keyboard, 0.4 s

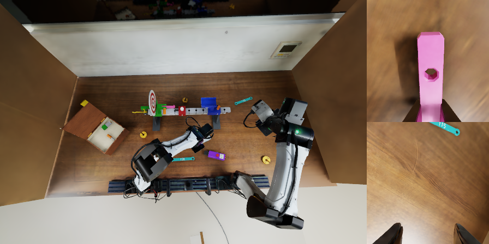R 358 621 242, 17 84 51, 73 -46 51, 38. L 60 886 178, 5 100 4, 55 1 -84, 13. Camera 909, -1 94 35, 100 1 0

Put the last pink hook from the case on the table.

L> f1 x13
